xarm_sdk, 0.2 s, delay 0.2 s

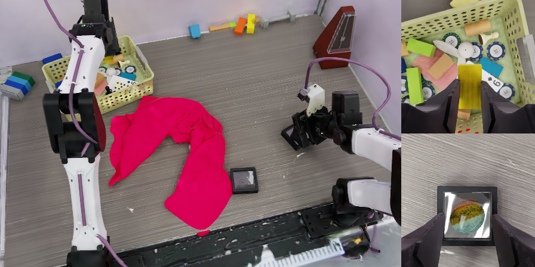R 256 -297 39, 71 25 -65, 34 -94 0, 54. L 597 191 149, 72 -1 -70, -2 -100 0, 25. Camera -232 131 943, 52 -14 -84, -26 -97 0
right.set_servo_cartesian([256.2, -296.7, 39.3, 179.6, -49.2, 20.1])
right.set_gripper_position(516)
left.set_servo_cartesian([597.5, 190.5, 149.1, 179.8, -45.9, -0.9])
left.set_gripper_position(242)

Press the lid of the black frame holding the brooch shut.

right.set_servo_cartesian([261.8, -294.6, 59.8, 177.0, -51.7, 22.2])
right.set_gripper_position(518)
left.set_servo_cartesian([598.2, 190.1, 123.5, 179.9, -44.2, -0.9])
left.set_gripper_position(115)
